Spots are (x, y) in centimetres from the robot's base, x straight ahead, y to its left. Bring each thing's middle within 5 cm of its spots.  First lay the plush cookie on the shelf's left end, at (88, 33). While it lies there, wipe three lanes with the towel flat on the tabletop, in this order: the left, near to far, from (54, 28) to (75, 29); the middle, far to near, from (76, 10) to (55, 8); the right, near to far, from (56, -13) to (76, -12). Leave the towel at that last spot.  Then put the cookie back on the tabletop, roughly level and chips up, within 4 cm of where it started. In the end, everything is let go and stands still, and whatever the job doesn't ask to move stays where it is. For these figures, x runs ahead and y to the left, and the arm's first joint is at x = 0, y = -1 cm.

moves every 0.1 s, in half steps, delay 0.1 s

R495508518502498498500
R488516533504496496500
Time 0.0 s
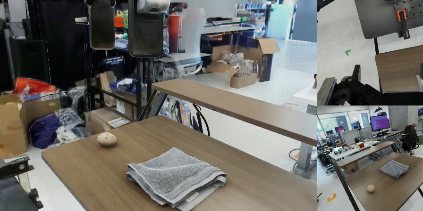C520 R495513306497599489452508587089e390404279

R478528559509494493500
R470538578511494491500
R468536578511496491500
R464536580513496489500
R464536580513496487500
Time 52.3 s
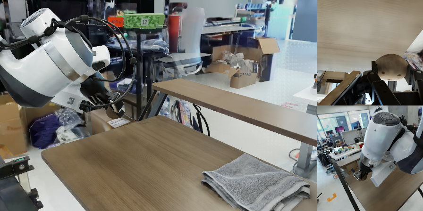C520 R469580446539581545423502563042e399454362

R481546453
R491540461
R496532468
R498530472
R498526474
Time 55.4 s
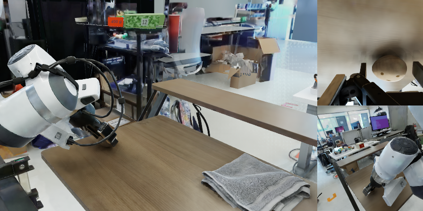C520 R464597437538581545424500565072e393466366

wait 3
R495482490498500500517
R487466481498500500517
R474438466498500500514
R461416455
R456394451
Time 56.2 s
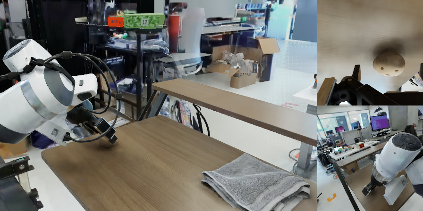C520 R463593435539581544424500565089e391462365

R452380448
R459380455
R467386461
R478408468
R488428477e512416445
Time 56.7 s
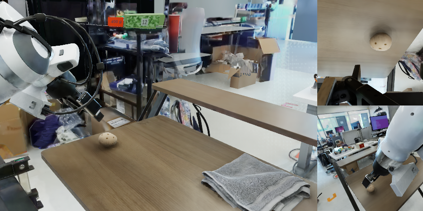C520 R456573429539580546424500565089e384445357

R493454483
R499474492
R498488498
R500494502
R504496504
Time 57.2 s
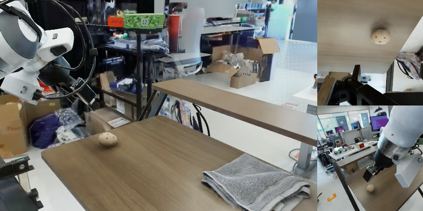C520 R454566426538581545424500565089e385436351

R504496506
R503494508
R503494508
R505496508
R506498506
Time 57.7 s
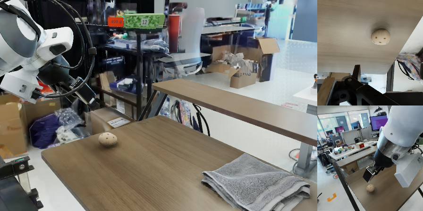C520 R454566426538581544424500565089e385435351

R506500506
R504502504
R504504504
R502504502
hold
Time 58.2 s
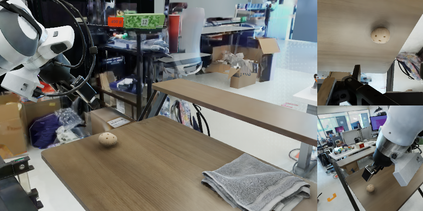C520 R455565427538581544424500565089e386434351

hold
hold
hold
hold
hold
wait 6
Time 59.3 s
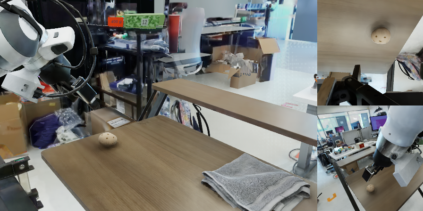C520 R455566427538581544424500565089e386435351

hold
hold
hold
hold
hold
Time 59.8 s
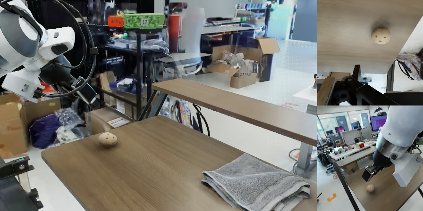C520 R455566427538581544424501565089e386435351

done
